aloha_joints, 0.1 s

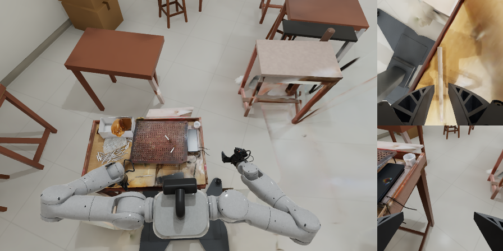R joints -7 21 -30 -132 73 8 -11, 356 -309 145, 78 22 -59, 26 -97 -2, 89. L joints 109 13 -63 -122 136 -40 20, 212 367 19, 0 0 -100, 87 49 0, 28. Camera -82 -21 1334, 47 -2 -88, -4 -100 1
[1.901, 0.233, -1.093, -2.136, 2.379, -0.694, 0.347, 0.31, -0.127, 0.361, -0.532, -2.311, 1.273, 0.135, -0.200, 0.99]

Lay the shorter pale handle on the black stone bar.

[1.920, 0.201, -1.113, -2.123, 2.402, -0.708, 0.354, 0.31, -0.127, 0.361, -0.532, -2.311, 1.273, 0.135, -0.200, 0.99]
